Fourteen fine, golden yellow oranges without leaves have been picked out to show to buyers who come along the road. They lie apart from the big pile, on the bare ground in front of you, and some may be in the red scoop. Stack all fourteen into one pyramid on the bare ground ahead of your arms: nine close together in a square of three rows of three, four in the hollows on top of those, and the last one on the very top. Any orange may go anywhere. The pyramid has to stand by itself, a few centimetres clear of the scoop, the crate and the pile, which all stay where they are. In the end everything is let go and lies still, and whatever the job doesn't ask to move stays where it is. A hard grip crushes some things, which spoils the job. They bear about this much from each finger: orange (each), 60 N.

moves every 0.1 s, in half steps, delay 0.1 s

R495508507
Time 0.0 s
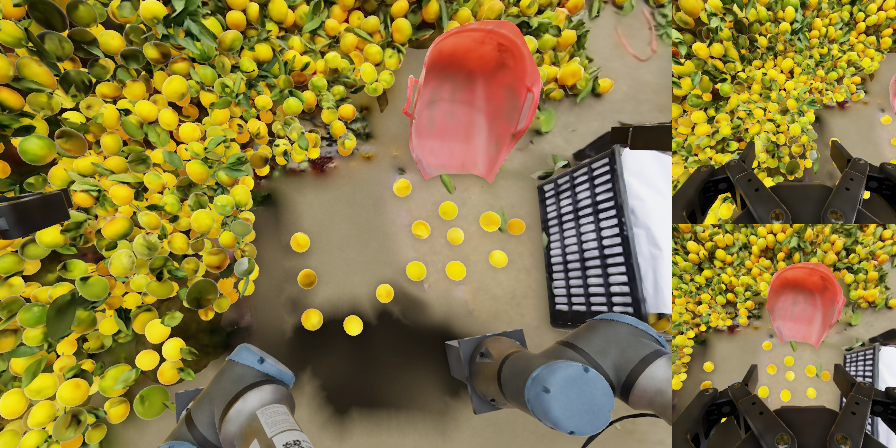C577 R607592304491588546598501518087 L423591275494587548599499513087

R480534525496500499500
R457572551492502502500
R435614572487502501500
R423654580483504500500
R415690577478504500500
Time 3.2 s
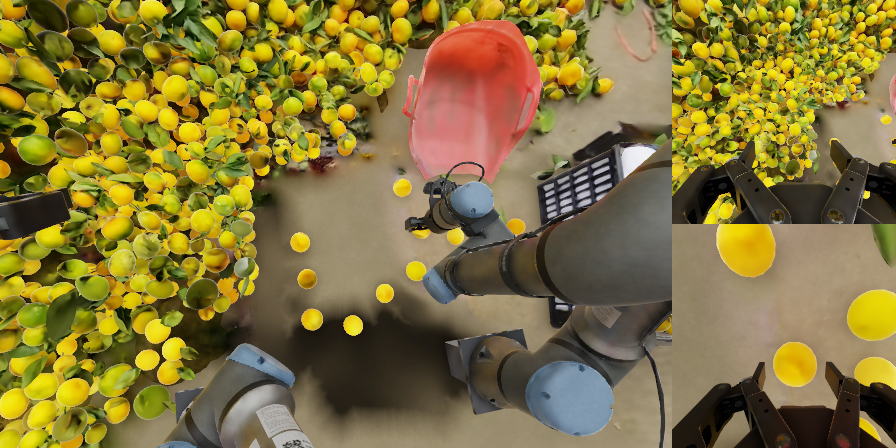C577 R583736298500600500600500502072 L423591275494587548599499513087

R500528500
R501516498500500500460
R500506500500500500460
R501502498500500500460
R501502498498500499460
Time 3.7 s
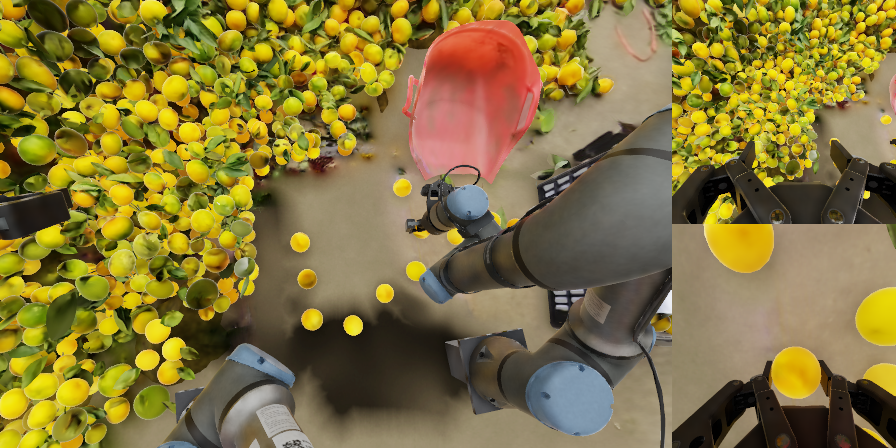C577 R583739298499600500600501502054 L423591275494587548599499513087

R501502498498500499460
R501502498498500499460
R501500498500500500460
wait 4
R500452500
R500404500
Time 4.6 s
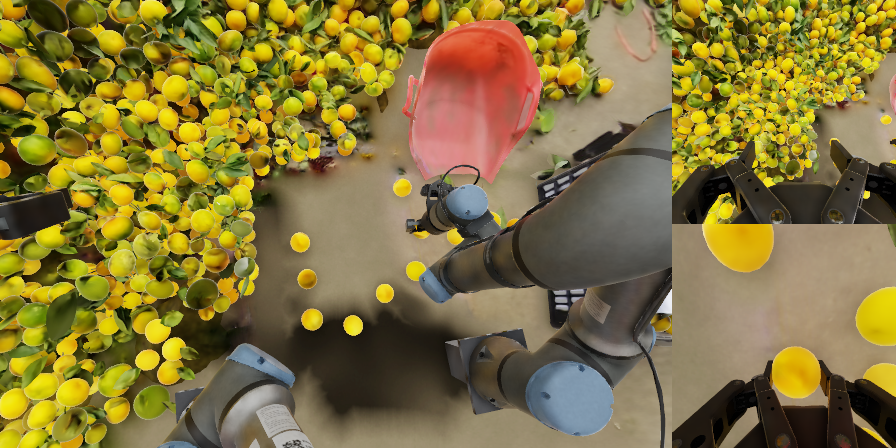C577 R583738298500600500600500502053 L423591275494587548599499513087

R480380532502492501490
R462396561502484501490
R467440555502486501490
R487474523
hold
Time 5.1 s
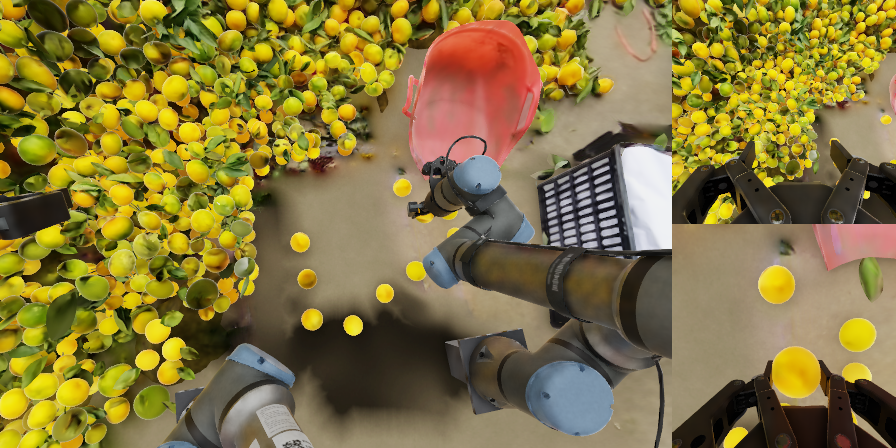C577 R578718305500600500600500510053 L423591275494587548599499513087

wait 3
R473504511500498500490
R408518531500486500490
R323538548500474500490
R271554543500466500490
R274556524500468500490
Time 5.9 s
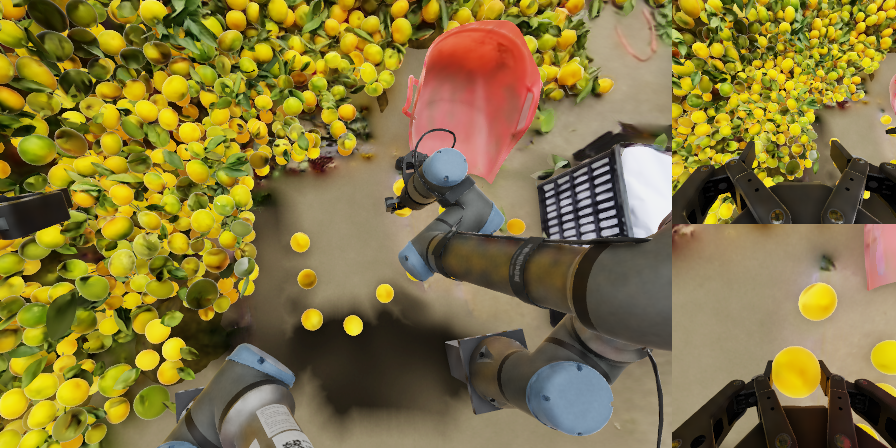C577 R558723311500600500598500520053 L423591275494587548599499513087

R338542505498476499490
R423522498498488499490
R480506498
hold
hold
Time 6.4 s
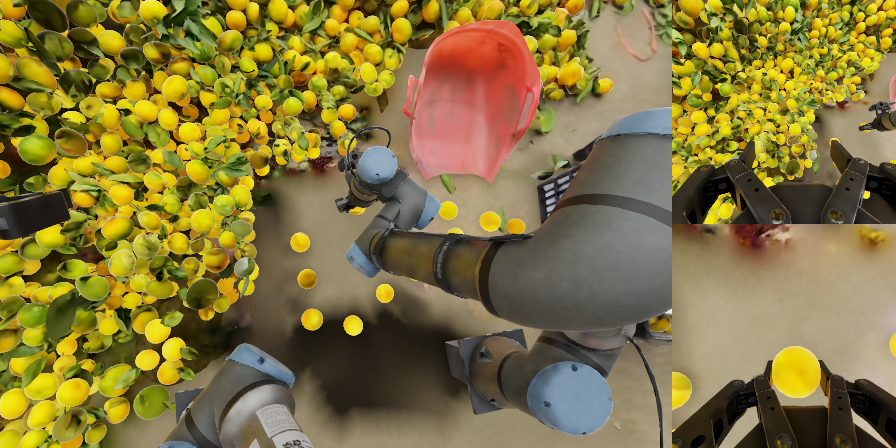C577 R532729313500600499595500532053 L423591275494587548599499513087

hold
R499512502
R499524502
R498534503
R498532506
R498530506503500499490
R501516503503500499514
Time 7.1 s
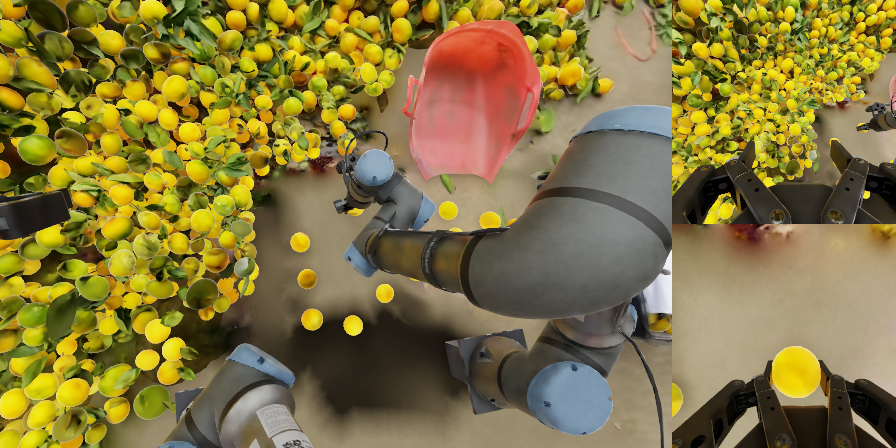C577 R532735313500600500595500533053 L423591275494587548599499513087

R500506500502500501508
R500500500500500500508
hold
hold
hold
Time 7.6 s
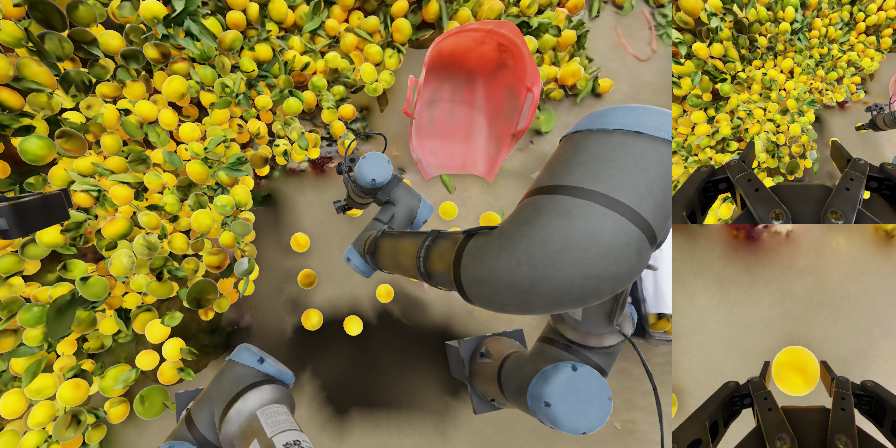C577 R532736314500600501595500532061 L423591275494587548599499513087

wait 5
R500452500
R501404498
R532380513504510498512
R564396527506520495512
R555440526503518495511
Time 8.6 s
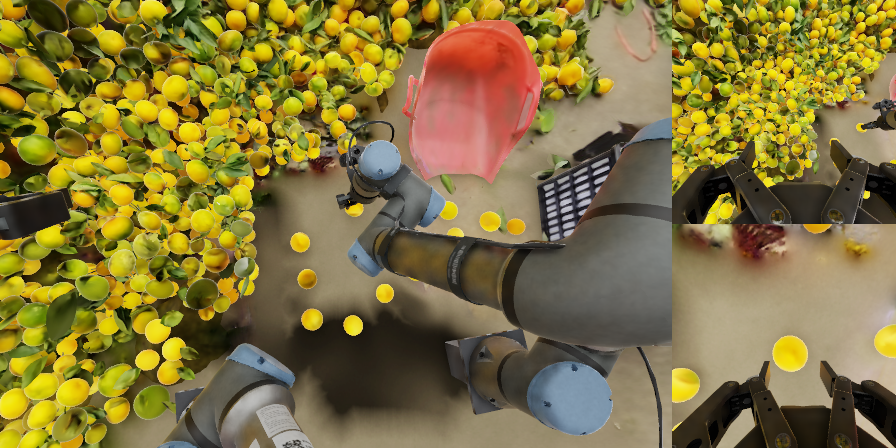C577 R535721315501600502596498529067 L423591275494587548599499513087

R524474512501506498500
hold
hold
hold
hold
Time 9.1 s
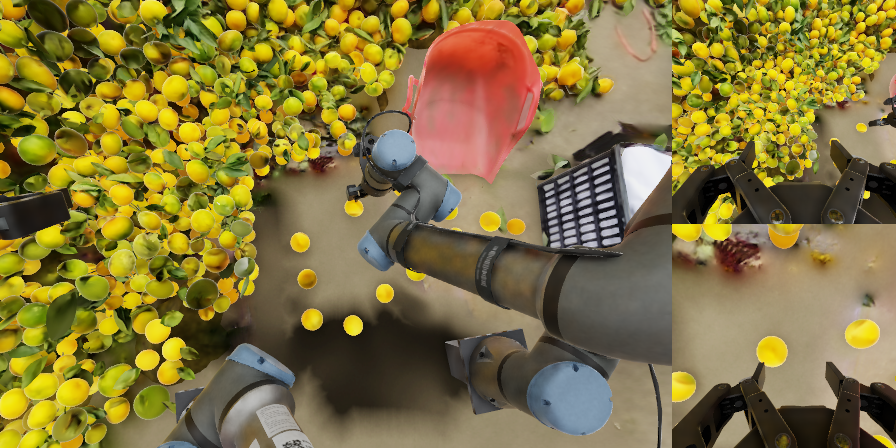C577 R539716317503600503597497525073 L423591275494587548599499513087

R559522534503514495500
R672562583511538488500
R720578594513548485500
R646552553508530491500
R544516514501508498500
hold
